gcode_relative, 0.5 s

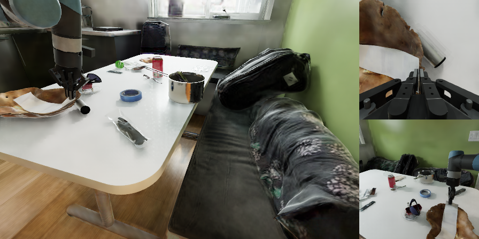R 392 163 84, -13 18 -97, 57 -79 -22, 3. Camera 200 -498 330, 67 55 -50, 65 -76 4

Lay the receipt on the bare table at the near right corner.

G91 G1 X-13.3 Y-17.1 Z88.8 A-1.8 B-1.2 C-0.4 S0.3
